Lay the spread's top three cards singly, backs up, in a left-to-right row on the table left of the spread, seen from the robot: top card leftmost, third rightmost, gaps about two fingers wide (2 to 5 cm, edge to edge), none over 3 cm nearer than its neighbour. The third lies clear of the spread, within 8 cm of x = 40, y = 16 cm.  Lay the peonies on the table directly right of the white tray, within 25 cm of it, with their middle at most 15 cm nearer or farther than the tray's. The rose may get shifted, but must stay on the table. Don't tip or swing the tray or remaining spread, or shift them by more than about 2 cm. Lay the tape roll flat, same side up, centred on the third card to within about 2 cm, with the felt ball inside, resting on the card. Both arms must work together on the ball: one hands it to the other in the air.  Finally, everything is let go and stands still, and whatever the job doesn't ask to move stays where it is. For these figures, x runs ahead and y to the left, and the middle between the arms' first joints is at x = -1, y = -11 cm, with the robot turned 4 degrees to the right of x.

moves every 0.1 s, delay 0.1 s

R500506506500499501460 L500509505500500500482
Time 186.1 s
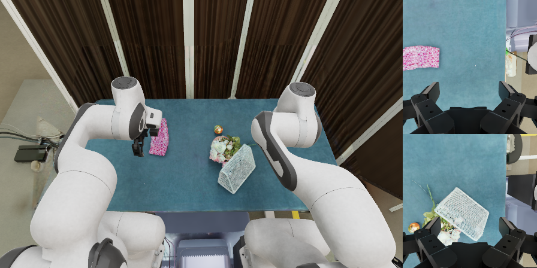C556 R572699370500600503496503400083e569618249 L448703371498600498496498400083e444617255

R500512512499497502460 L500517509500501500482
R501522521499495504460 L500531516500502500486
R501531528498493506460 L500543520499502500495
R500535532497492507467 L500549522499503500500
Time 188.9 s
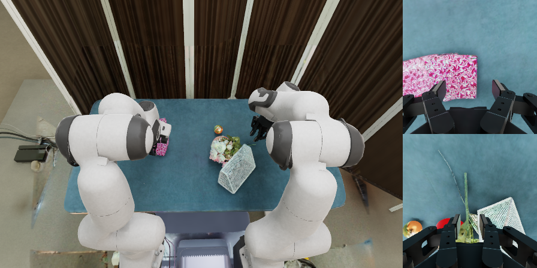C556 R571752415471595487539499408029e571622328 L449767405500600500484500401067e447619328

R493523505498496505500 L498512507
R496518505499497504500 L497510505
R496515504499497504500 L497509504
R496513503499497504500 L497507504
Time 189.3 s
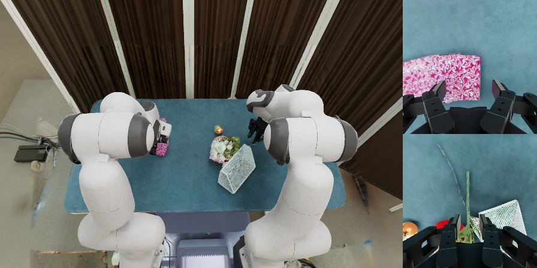C556 R570758415470594485542499409029e571624332 L449769406500600500484500401067e447620330

R496513503499498504500 L497507503
R495514502499498503500 L498506503
R495515501499498503500 L498507502
R496513502499498503500 L498506502
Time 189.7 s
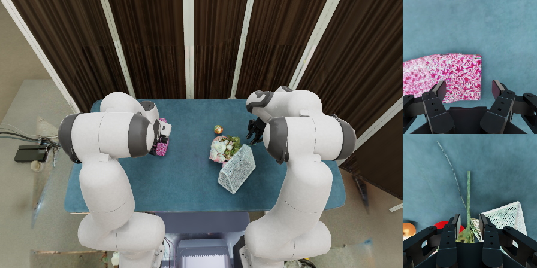C556 R569760414469594484543499410029e571625334 L449769407500600500483500401067e447621331

R497510503500498503500 L498505502
R499508504 L499502501
R499506504
R499506503
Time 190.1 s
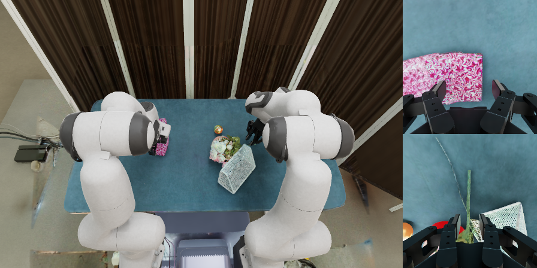C556 R568761415468593483544499410029e571626335 L448771407501600500483500401067e447622332

R499506503
R499505502
R500504502
R500502501
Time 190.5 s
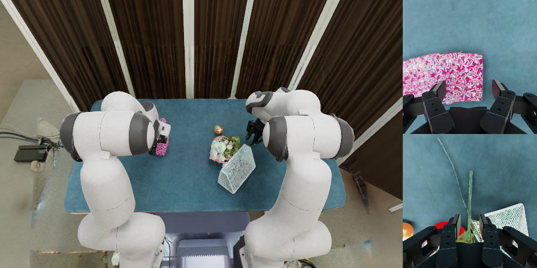C556 R568762415467593483545500411029e572627336 L448771407501600500483500401067e447622332

hold
hold
hold
hold
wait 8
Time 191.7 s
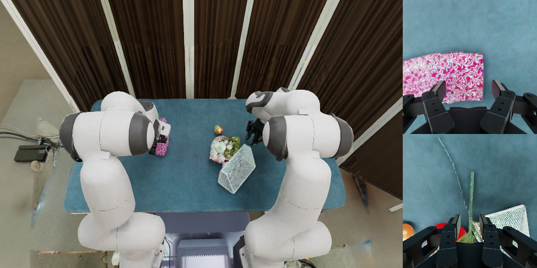C556 R568762415466593483545500411029e572627337 L448770407501600500483500401067e447622332

L500500498
R499506498499502502500 L502507500
R498512498498503503500 L503513502
R499513498498503503500 L503513503
R498517498 L503516504
R497518499 L502517505
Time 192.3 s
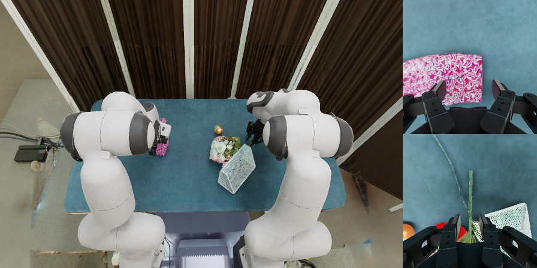C556 R568764415464592483542500409029e572628337 L449771407501600499483499402067e447622333

R496518500 L502517506
R496517501 L501516506
R497516502 L502513507
R498516503 L502511507
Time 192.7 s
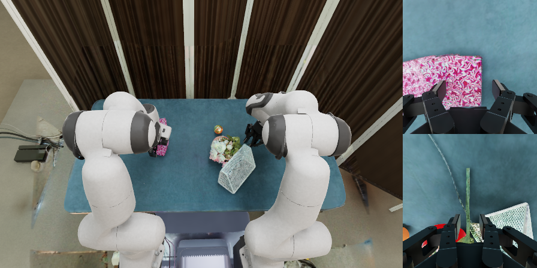C556 R566767413462591481542498409029e572629339 L449774406501600499483499402067e447623334

R499516504 L502509508
R500516504 L502507508
R501514505 L502507508
R502512505 L502507508
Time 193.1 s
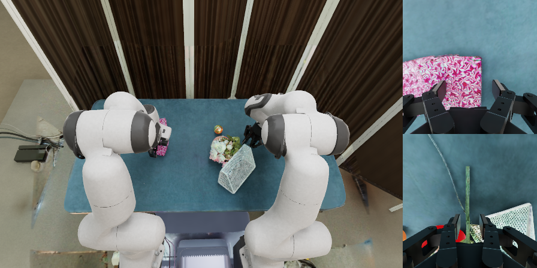C556 R565769413462590481542498409029e572630340 L449775406501600499483499402067e447624336

R502510505503501498500 L501507507
R502508506503501498500 L501506506
R502508505 L501504504
R502507503 L501501502
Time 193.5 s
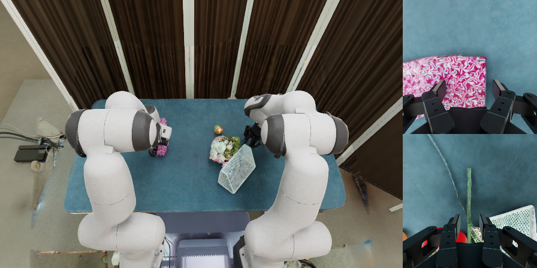C556 R565770414463591482542499409029e572631341 L449776408501600500483500402067e447625337

R501505501
R501503500 L501498500
L501498499
L500498499
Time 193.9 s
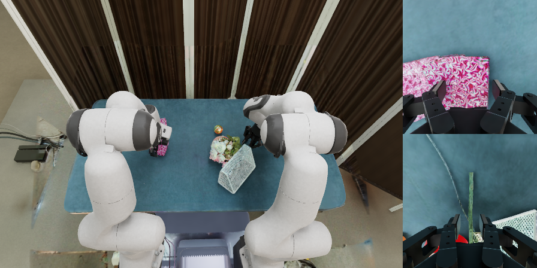C556 R566772414464592483542500409029e572631341 L449777409501600500483500401067e447625338

L500498498
L500498498
L500498498
L500498498
L500498498
L499498498
L499498498
L499498498
L499499498
L499499498
L499500497
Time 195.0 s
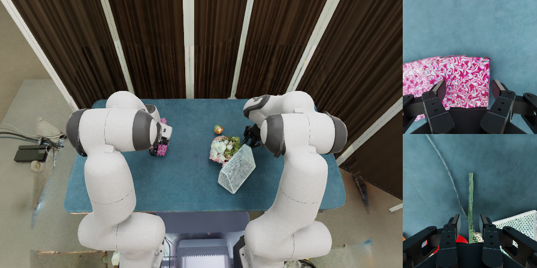C556 R566772414464592483542500409029e572631341 L449776408501600500483500401067e447625337

L499500498
L499500498
hold
hold
R500499499500500500470 L499500500500501500486
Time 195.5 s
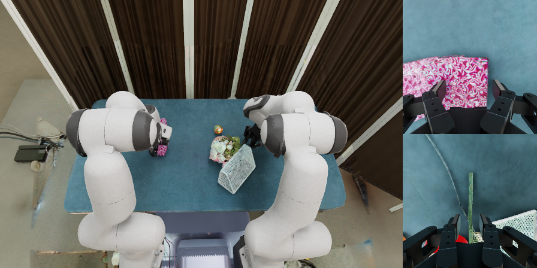C556 R566772414464592483542500409029e572631341 L449776408501600500483500401067e447625337

R500500499500500500470 L499500500500501500486
R500500499500500500473 L500500500500501500491
R500500500500500500483
R500500500500500500492
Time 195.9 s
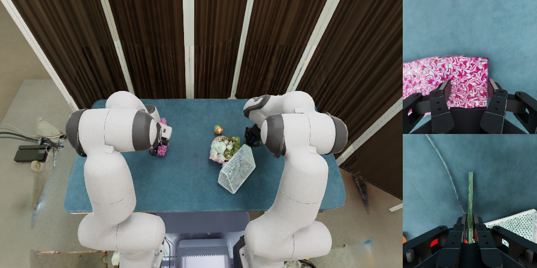C556 R565772414464592483541500409008e572631341 L449776408501600500483500401053e447625337

R500500500500500500492
R500500500500500500492
hold
hold
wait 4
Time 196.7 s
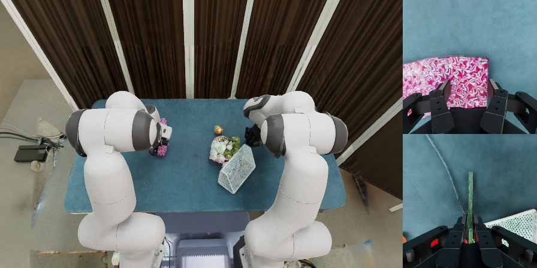C556 R565772414464592483541500409008e572631341 L449776408501600500482500402053e447625337

R499490502 L499496501
R498480503 L499493502
R496473506 L500490502
R495470507 L500490501
R495472505 L500490500
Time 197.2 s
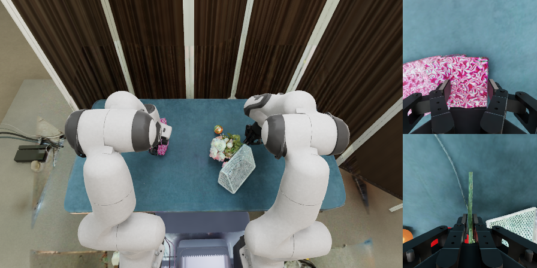C556 R565766417463592486542503409008e572629338 L449774409501600501482501402053e447624336

R496476504496500500492 L500492499
R497483502495500500492 L500494498
R498487503495500499492 L500495498
R498489504495500499492 L500496497
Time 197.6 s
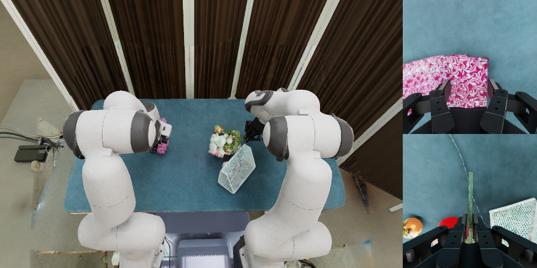C556 R564761417462592486542504409008e572627336 L449772409501600501482501402053e447623335

R499490505496500499492 L500496498
R499489506496500499492 L500496498
R498489506496500499492 L500496498
R498489505495500499492 L500496498
